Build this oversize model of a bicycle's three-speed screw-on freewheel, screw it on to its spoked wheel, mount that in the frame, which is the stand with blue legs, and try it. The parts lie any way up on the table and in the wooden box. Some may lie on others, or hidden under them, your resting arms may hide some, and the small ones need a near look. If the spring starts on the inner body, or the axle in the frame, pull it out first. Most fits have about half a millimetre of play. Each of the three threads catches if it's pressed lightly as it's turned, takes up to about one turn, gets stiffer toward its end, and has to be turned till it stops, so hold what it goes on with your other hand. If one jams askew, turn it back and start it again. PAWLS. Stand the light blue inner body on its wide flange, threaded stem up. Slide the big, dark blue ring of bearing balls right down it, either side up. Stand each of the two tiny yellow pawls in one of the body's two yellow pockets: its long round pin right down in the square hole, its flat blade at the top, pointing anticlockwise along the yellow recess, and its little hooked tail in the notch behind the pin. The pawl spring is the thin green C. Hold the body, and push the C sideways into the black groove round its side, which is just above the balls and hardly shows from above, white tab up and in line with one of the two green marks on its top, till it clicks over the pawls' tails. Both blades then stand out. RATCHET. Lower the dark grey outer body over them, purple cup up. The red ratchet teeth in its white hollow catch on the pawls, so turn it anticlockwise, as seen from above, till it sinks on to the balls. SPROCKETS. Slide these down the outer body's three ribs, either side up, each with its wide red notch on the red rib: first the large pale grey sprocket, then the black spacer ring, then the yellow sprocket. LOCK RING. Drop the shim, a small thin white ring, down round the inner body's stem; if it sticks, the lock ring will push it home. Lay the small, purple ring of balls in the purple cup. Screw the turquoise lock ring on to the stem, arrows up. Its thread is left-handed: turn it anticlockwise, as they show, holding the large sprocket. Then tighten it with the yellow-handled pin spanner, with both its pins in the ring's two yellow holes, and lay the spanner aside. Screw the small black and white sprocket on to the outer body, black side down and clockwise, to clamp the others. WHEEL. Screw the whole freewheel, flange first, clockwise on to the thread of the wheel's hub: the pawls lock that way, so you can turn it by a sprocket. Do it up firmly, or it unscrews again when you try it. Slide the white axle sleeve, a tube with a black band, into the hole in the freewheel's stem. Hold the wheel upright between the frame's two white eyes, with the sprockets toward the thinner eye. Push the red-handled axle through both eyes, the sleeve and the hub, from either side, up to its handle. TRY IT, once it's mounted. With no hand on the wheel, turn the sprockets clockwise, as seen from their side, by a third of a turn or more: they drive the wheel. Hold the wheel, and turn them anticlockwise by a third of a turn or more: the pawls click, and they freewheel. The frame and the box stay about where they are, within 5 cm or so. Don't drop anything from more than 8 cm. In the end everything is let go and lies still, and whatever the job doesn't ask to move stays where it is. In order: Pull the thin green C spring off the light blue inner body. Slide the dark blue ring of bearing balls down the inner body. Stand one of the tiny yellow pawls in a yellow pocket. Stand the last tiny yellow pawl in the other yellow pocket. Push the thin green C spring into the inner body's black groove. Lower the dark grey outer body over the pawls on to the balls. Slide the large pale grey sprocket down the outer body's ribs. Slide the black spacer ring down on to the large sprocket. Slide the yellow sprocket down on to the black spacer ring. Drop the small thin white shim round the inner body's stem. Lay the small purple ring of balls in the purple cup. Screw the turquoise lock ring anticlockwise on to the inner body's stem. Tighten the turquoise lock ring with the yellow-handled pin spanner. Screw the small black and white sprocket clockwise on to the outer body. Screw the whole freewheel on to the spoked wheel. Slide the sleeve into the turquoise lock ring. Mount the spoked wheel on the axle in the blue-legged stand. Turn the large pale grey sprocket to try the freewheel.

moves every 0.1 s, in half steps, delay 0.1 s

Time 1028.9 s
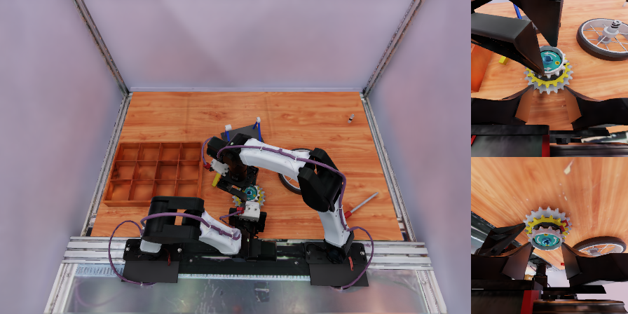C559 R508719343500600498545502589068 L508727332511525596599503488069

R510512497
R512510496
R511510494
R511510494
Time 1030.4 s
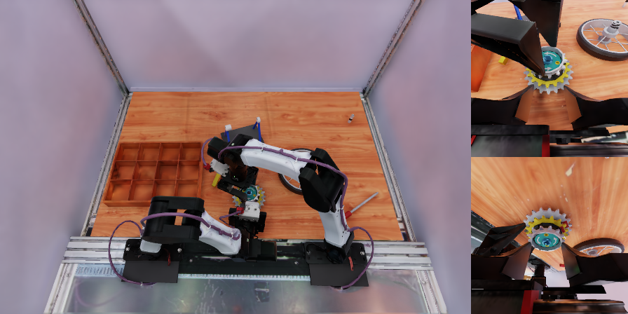C559 R508719343499600498541502591068 L508727332511525596599502488069

R508500501501436494490
R507500500501432494490
R507498500504448495490
R508498501504464495490
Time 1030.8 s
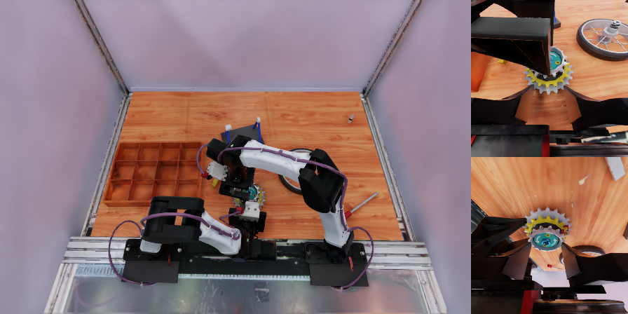C559 R508719342498600496517504598068 L508727332511525596599502488069

R507498502504478495490
R507496502504484495490
R500500500500500500490
hold
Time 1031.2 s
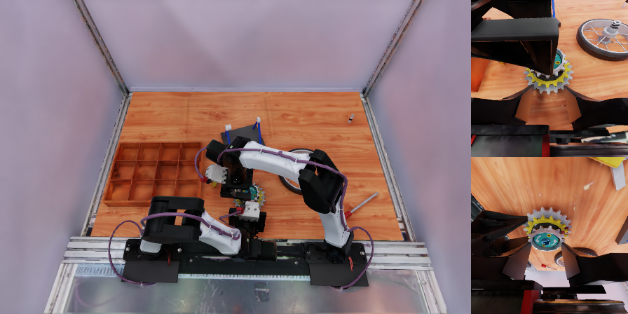C559 R508719342499600496509505600068 L508727332511525596599502488069

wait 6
R503500500502506499490
R504500499500512500490
R506500498500516500490
R509500498499520498490
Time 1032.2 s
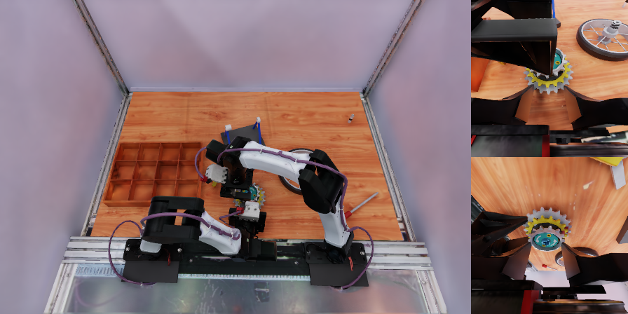C559 R508719342499600496511504599068 L508727332511525596599502488069

R508498497499522498490
R509498495499524498490
R511496494497526500490
R512496493497526500490
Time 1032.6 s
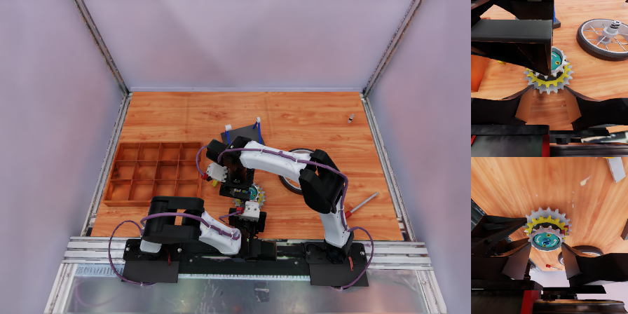C559 R508719342498600497519503598068 L508727332511525596599502488069

R512498493496520498490
R512496493496514498490
R512496493496510498490
R512496493495506496490
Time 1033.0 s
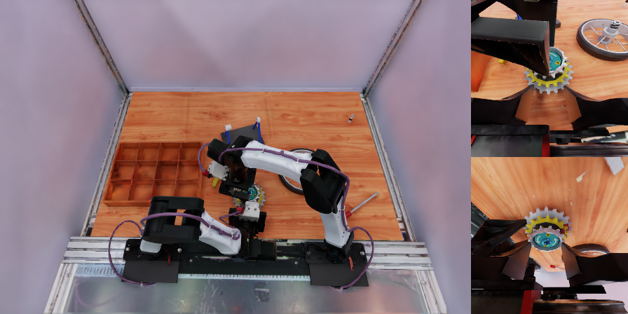C559 R508719342497600498526503597068 L508727332511525596599502488069

R500500500500500500490
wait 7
R501500502500514500490
R501500502500526500490
R501500502497554500490
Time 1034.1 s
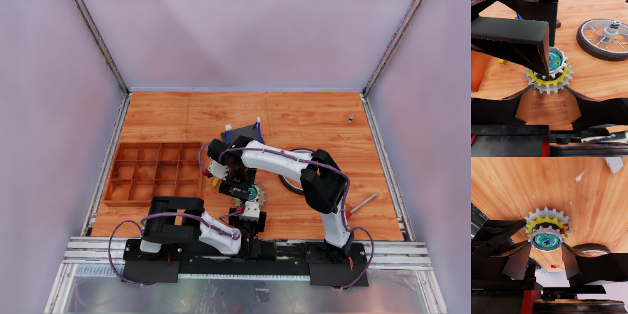C559 R508719342497600498528503596068 L508727332511525596599502488069

R500500500494578499490
R500498500493598500490
R500500497492606499490
R499500496492608499490
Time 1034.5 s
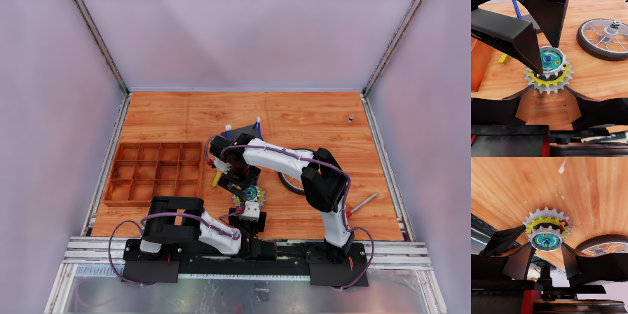C559 R508719343497600499557503582068 L508727332511525596599502488069

R500502493492610499490
R498502491492612499490
R498500491490614500490
R497500490490616500490
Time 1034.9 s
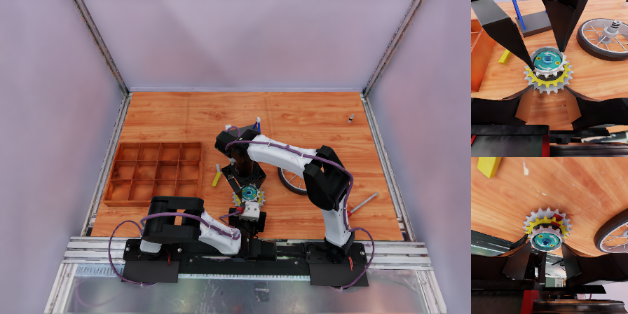C559 R508719344497600500589503545068 L508727332511525596599502488069

R497498490490614500490
R500500500500500500490
R500500500500500500490
R500500500500486500490
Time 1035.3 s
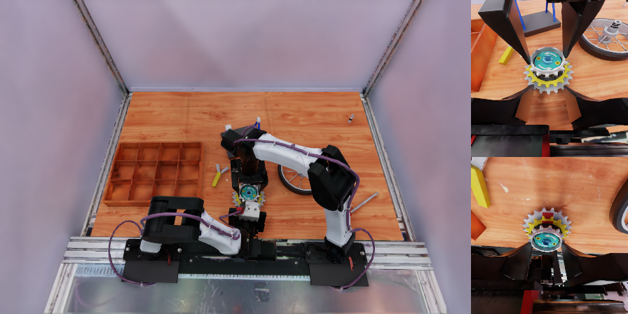C559 R509719344497600500599503512068 L508727332511525596599503488069

hold
hold
R499500498499498498515
R499500498499498498515
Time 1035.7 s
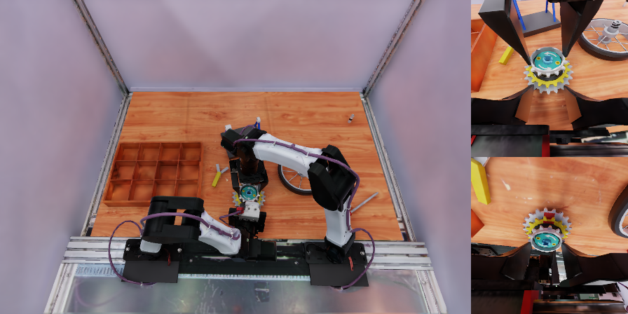C559 R509719344496600500599503514069 L508727332511525596599503488069

R499500498499498498514
R508498491496498495500
R513498487495498494500
R513498487495498494500
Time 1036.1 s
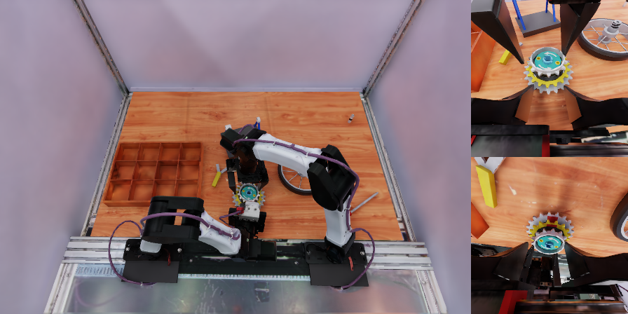C559 R507720345494600502599506514082 L508727332511525596599503488069

R513498487495498494500
R512492483493498488500
R513488477491498482500
R511490481491536485500
R515494486493572488500
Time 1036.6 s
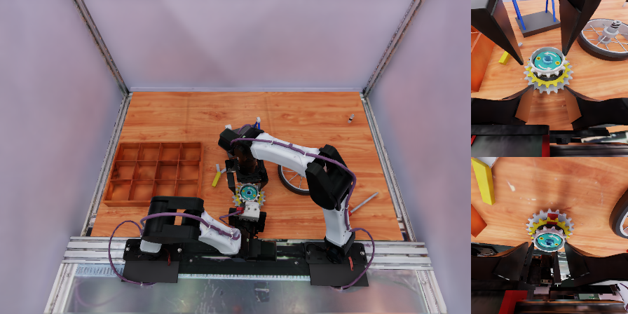C559 R507719344497600500599503515082 L508727332511525596599502488069

R515498491495606491500
R514498495498624494500
R513494497499634498500
R510486503504638502500
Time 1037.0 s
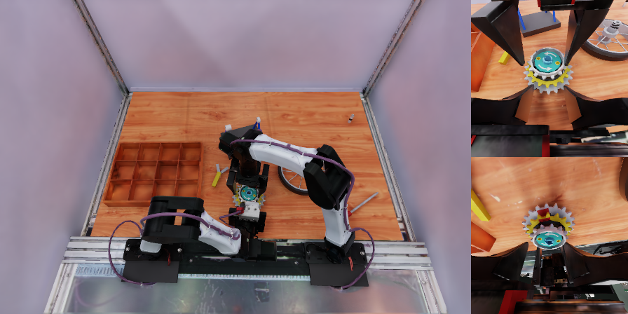C559 R508721342504600496597495475082 L508727332511525596599502488069

R508482514505606504500
R509486518505570504500
R508492517505540504500
R513496510502524503500
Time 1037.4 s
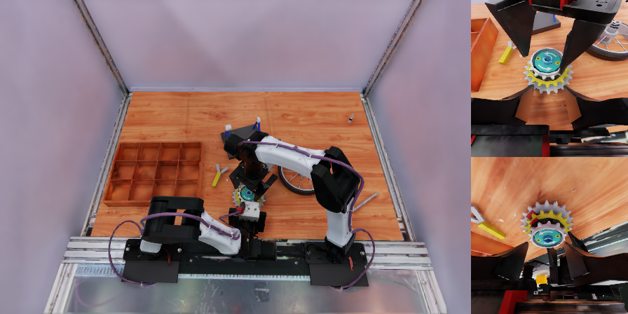C559 R507720342503600497576495436082 L508727332511525596599502488069

R514494505501516502500
R515492503501512502500
R514490505501510502500
R514490505501508502500
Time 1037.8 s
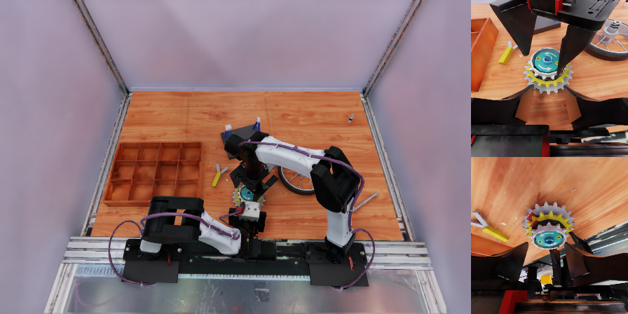C559 R507721342503600497573496432082 L508727332511525596599502488069

R512490503501506502500
R508490501
R504494499
hold
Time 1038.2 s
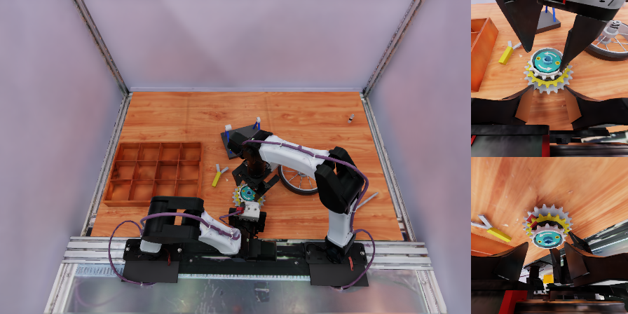C559 R509719343502600498571497429082 L508727332511525596599502488069

R503504498
R503504498
R503504498
hold
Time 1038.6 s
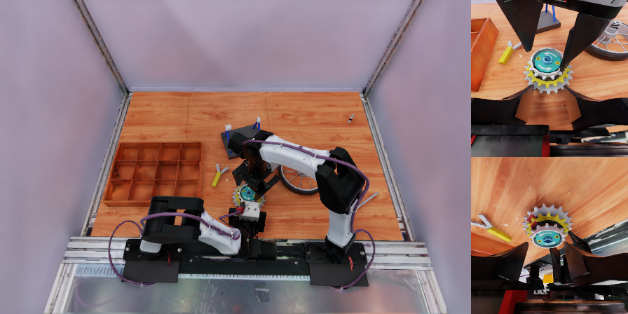C559 R509719343502600498571497429082 L508727332511525596599502488069

R502502499500500500460
R502502499500500500460
R500502500500500500460
R498498501500500500460
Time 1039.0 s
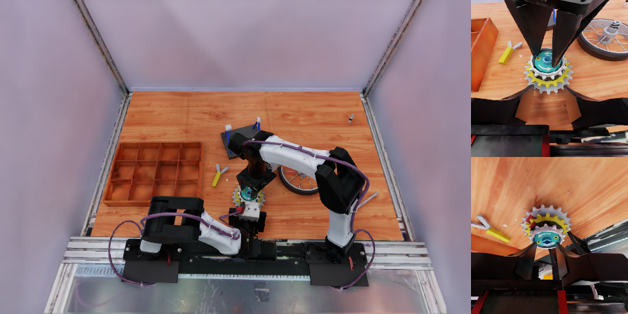C559 R509719343503600497571496429042 L508727332511525596599502488069

R497498502500500500460
R497498502500500500477
R495498504503500500482
R495498504501500502482
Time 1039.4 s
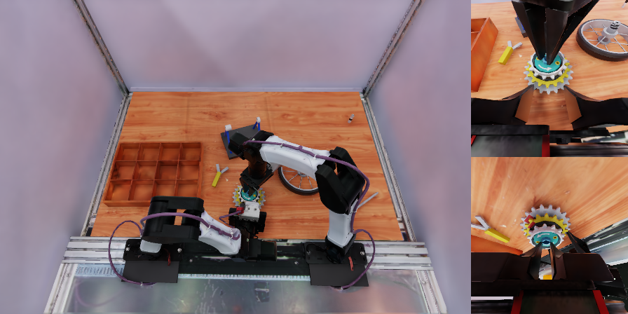C559 R510719343503600497570496429019 L508727332511525596599502488069

R495498504501500502482
R495498504
R495498504
R495498504
R495498504
R495498504
R495498504
R495498504
R495498504
R495498504
R495498504
R495498504
R495500504
R497500502
R497500502
R497500502
R497502502
R497500502
R497500502
R497500502
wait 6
R497500502501488502490
R498504501501476502490
R498508501501454502490
R498510501501436502490
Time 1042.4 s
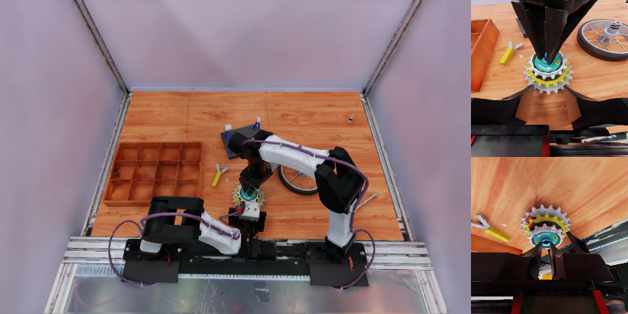C559 R509719343503600497573496431019 L508727332511524596599503488069

R500512500500418500490 L503500498
R503516500500410500490 L505500496
R508522497500408497492 L505500496
R527526479494408489500 L505500496
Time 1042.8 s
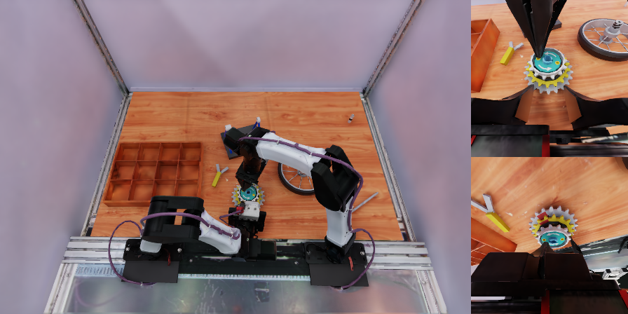C559 R506719346497600501590503457000 L508727332510525596599503489069

R532522473493408485500 L505500496
R500500500500500500500 L504500499
R500500500500500500500
R505502496499510498500
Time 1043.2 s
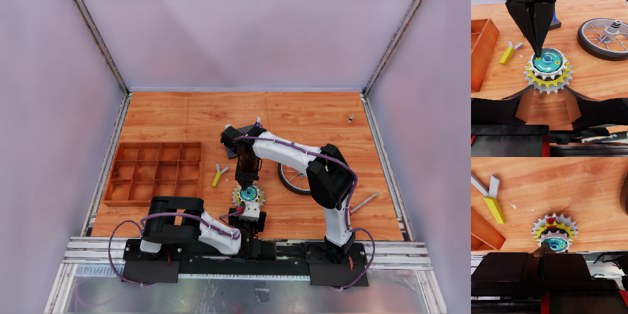C559 R504720348495600503598506481000 L508727332511525596599503488069

R516502488495498494500
R519504483494498492500
R523506480493498490500
R524508479493498490500
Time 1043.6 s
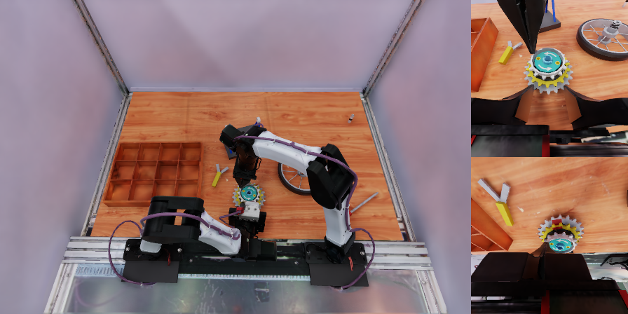C559 R502719350492600506597509479000 L508727332511525596599502488069

R527508479493498490500
R527498479491498489514
R527486479491498489510
R531484474490498487525
R529484472491498489515
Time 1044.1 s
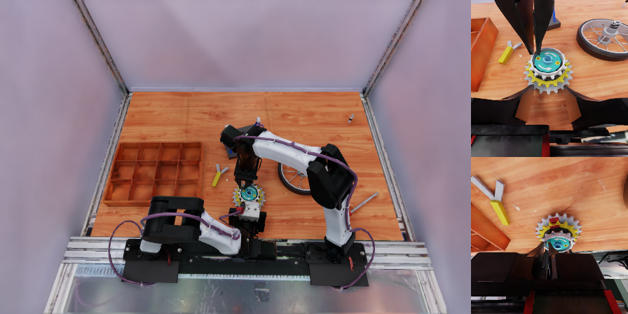C559 R504719348495600503598506479012 L508727332511525596599502488069

R532486470490498487529
R534488466490498487518
R538488464489498486529
R538488464490498487518
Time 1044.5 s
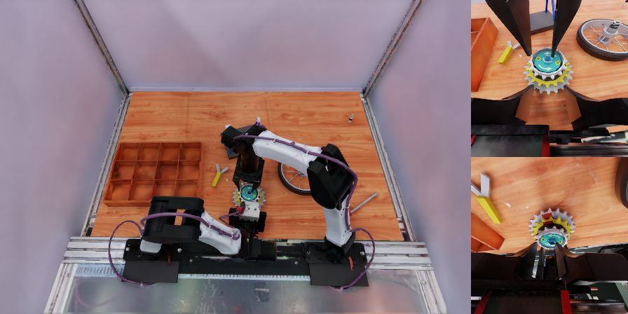C559 R507718346499600499598500479044 L508727332511525596599502488069

R533488467491498489512
R526488472494460492513
R520490477495422494512
R515492481495388496520
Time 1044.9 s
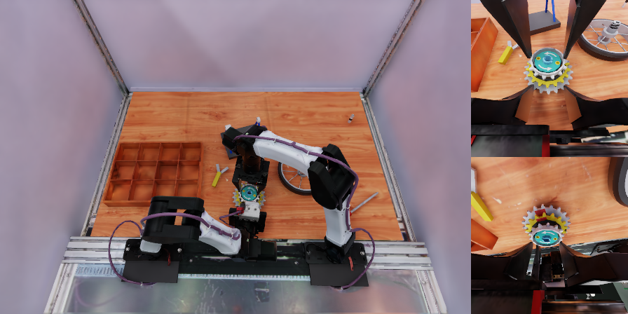C559 R510717343503600496599497484066 L508727332511525596599502488069

R509492485496368498512
R510502487495358496509
R516510488492354493500
R517510489492354493500
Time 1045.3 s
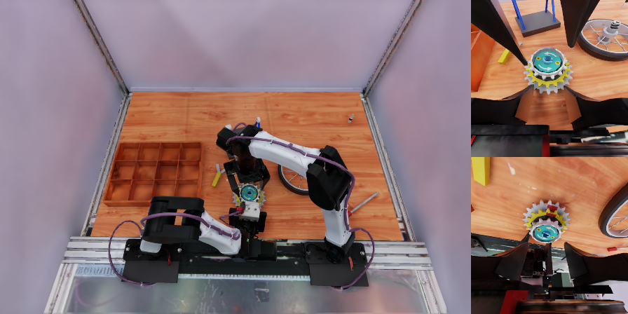C559 R510715342501600498592500539082 L508727332511525596599502488069

R514508492494352495500
R512506493494352495500
R509506495495352496500
R506512495494390495500
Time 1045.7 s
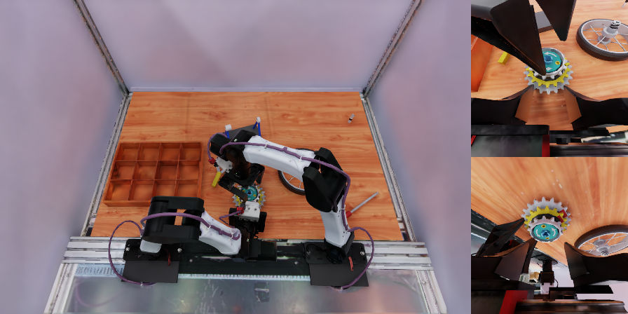C559 R510716342502600497548502588082 L509727332511525596599502488069

R506518495495428494500
R505524494495462494500
R507524492495478494500
R505528491495486494500
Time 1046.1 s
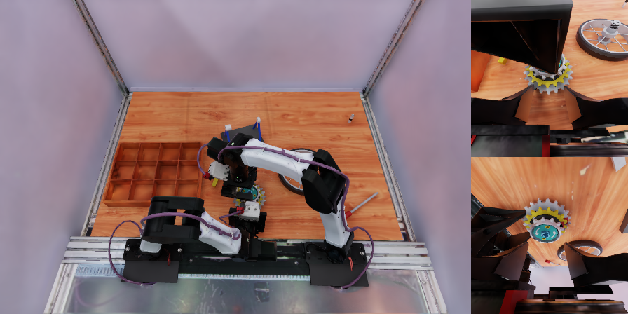C559 R510716342502600497516503599082 L509727332511525596599502488069

R505532491495490494500
R506536488497492492500
R507532490497492492500
R507526490498492494500
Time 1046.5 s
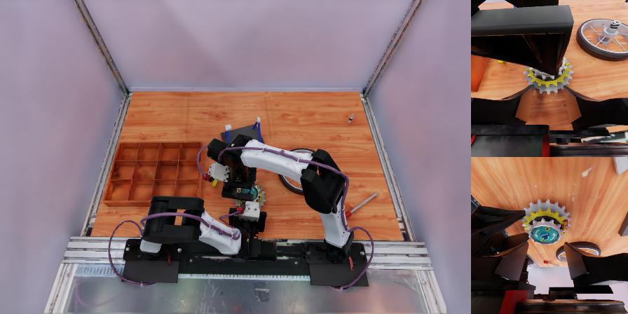C559 R510718342503600497514503599082 L509727332511525596599502488069

R504522489496492495500
R504520489496494495500
R504516489496494495500
R504516489498494494500
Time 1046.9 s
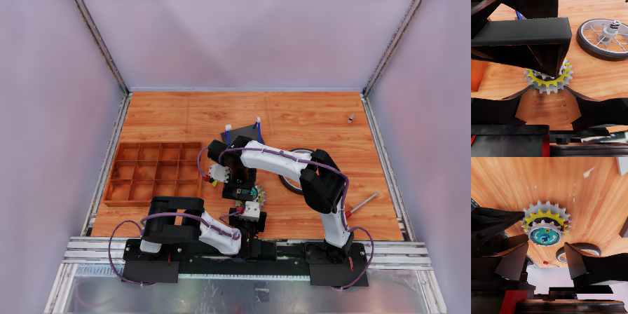C559 R511719342502600497513503599082 L509727332511525596599502488069

R504516489498494494500
R504512492498496494500
R503508498
hold
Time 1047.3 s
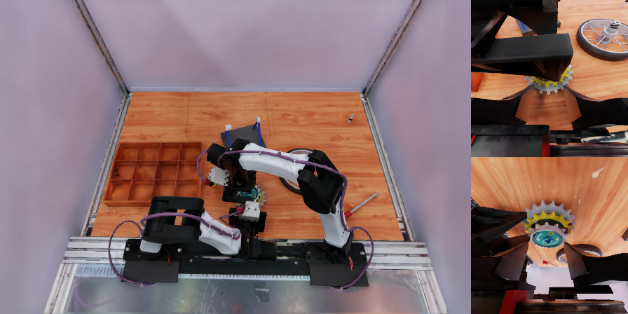C559 R511721341505600495511504599082 L509727332511525596599502488069

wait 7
R501492502
R500488500
R495488504502502503500
R486488508502502506500
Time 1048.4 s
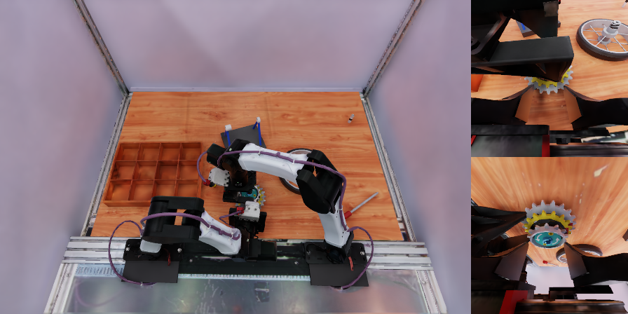C559 R511721341506600495511504599082 L509727332511525596599502488069

R486488508503502508500
R480490510505502509500
R479492511505504509500
R479492511505504509500
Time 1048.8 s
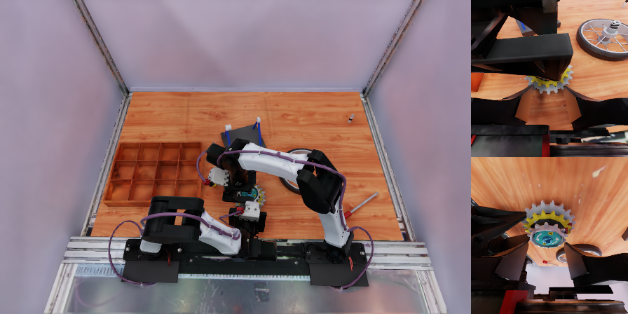C559 R511720341505600496511504599082 L509727332511525596599502488069

R479494511505504509500
R480498510503502508500
R483500508503504508500
R483500508503504508500
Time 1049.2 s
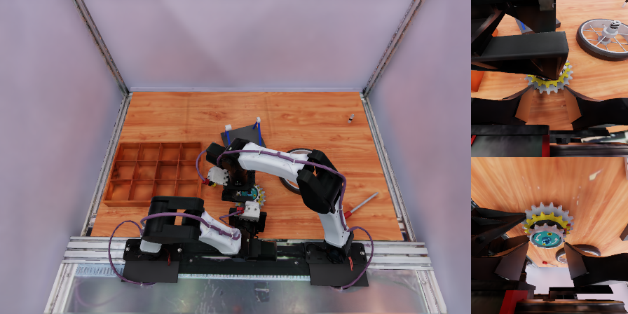C559 R510720342504600496511503599082 L509727332511525596599502488069

R483498508503502508500
R486498508502502506500
R488498507502502506500
R489498506502504506500
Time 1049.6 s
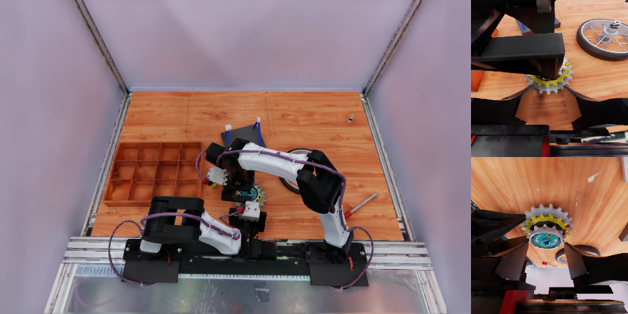C559 R510720342504600497511503599082 L509727332511525596599502488069

R489496506504502505500
R491496505
R494496502
R496496501
